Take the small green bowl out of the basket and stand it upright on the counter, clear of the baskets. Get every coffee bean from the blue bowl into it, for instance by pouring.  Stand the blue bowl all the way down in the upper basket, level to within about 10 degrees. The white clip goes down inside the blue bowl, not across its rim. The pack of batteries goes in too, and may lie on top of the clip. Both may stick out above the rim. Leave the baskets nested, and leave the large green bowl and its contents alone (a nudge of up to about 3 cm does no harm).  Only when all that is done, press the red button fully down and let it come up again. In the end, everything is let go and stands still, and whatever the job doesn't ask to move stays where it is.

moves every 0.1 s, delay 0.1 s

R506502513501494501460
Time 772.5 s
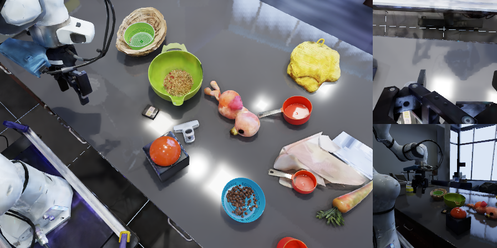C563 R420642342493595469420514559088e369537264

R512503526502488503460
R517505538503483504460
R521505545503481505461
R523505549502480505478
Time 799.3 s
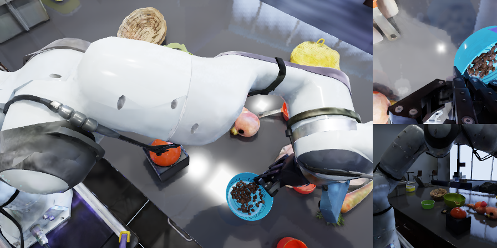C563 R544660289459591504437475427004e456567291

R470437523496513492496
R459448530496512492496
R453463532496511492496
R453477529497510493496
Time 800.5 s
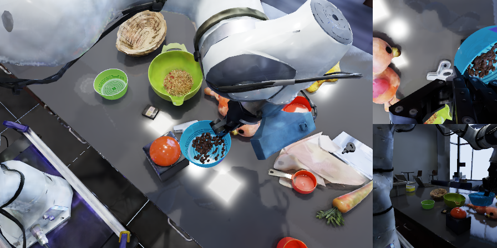C563 R517634313476597503414480453004e419538292

R455497529498507493496
R455497529499507493496
R456497529499508493496
R457497527499508493496
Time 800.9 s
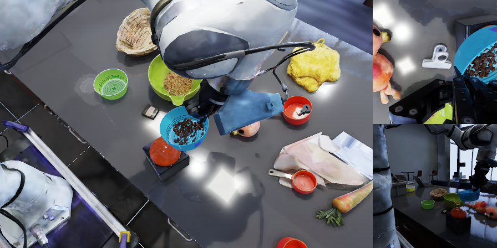C563 R506632323480598502410483460004e407534290

R457497527498508492496
R457497528498507492496
R458498528499507492496
R458498528499507492496
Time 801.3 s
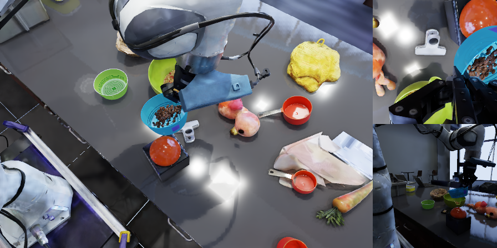C563 R494631332485599500406486467004e396532288

R458498527499508492496
R459498526499508493496
R460499526499508493496
R460500526499508492496
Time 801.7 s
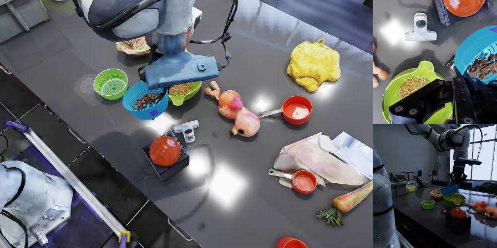C563 R482629341490599498404490475004e387532286

R462502526499508492496
R462507526498509491496
R462511525498509491496
R463514524498509491496
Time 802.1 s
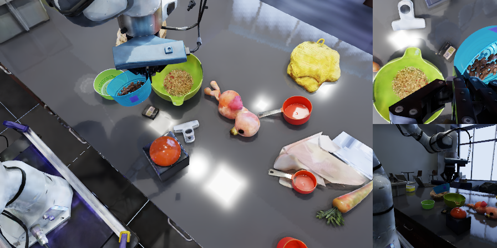C563 R471630350495600495401495484004e380532284

R468523521499510491496
R472530517499511491496
R477535513499510492496
R483539508497509492496
